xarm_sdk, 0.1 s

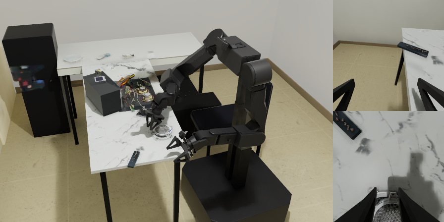R 486 -24 73, 43 10 -90, 20 -98 -2, 35. L 449 233 75, 94 0 -35, 1 -100 2, 99. Camera 905 1429 1213, -28 -78 -56, -94 34 0
right.set_servo_cartesian([485.8, -23.8, 72.7, -179.0, -26.3, 10.8])
right.set_gripper_position(298)
left.set_servo_cartesian([449.2, 233.2, 74.6, 176.0, -69.3, 4.2])
left.set_gripper_position(841)

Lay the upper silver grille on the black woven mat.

right.set_servo_cartesian([470.6, -38.9, 60.4, -179.8, -25.1, 9.8])
right.set_gripper_position(307)
left.set_servo_cartesian([448.7, 235.2, 74.0, 176.0, -69.4, 4.2])
